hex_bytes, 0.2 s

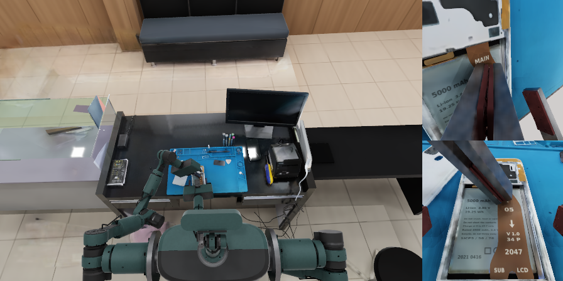R -108 1286 614, -8 52 85, 99 -2 10, 86. L -108 1291 653, 60 80 -1, 80 -60 -2, 0. Camera 1316, -2 82 57, 100 3 0

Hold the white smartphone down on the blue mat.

7E88008088008008000007FD7F681A800800800FFF
